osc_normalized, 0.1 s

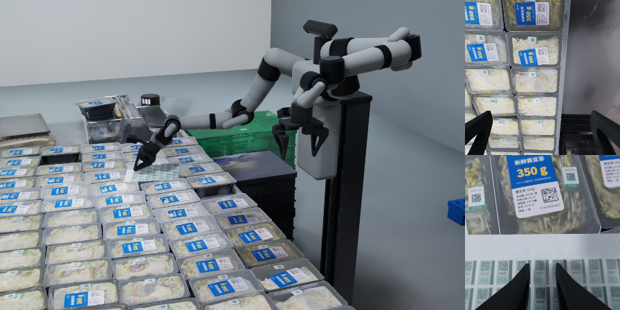R 590 -409 82, 61 -21 -76, -28 -96 4, 24. L 297 450 397, 3 0 -100, -100 1 -3, 89. Camera 920 1635 878, -32 -88 -34, -94 34 0

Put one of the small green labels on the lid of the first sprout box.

[0.000, -0.003, 0.000, 0.000, 0.000, 0.000, 0.46, 0.000, 0.000, 0.000, 0.000, 0.000, 0.000, -0.97]
